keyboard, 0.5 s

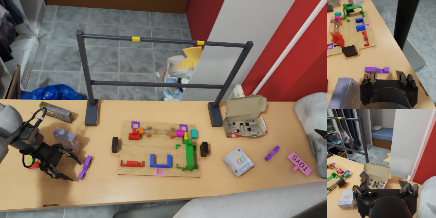R 616 608 394, -46 56 69, 83 1 55, 89. L -186 830 274, 60 79 -16, -25 0 -97, 59. Camera 873, 11 83 55, 99 -14 0

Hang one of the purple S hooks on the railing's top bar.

L> d4 f6 s1 x28
